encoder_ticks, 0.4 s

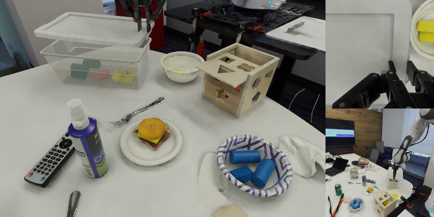R joints -29 21 14 -143 -20 162 -34, 454 -98 184, 0 -1 -100, -58 81 -1, 24. Camera 844 420 405, -51 -57 -65, -74 67 0
1717,2284,2204,425,1825,3890,1657,24

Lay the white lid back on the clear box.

1723,2305,2191,437,1798,3911,1668,0
